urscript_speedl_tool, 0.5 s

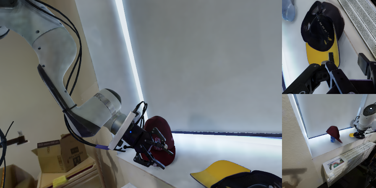R 26 230 476, 64 69 -34, -74 67 -4, 46. Camera 362, 0 -1 100, 96 26 0

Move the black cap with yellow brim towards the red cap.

speedl(in_tool([-0.006, 0.001, 0.063, 0.11, 0.02, -0.14]), a=5)
rq_move(122)
